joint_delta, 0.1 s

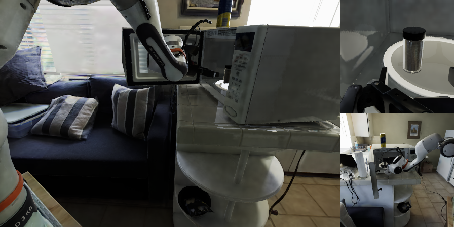R joints 6 36 -5 -91 -116 140 -46, 848 -67 695, 80 -57 -20, -58 -82 0, 86. Camera 22 -376 863, 75 51 -43, 58 -82 3

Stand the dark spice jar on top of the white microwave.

R476550498579511531475501
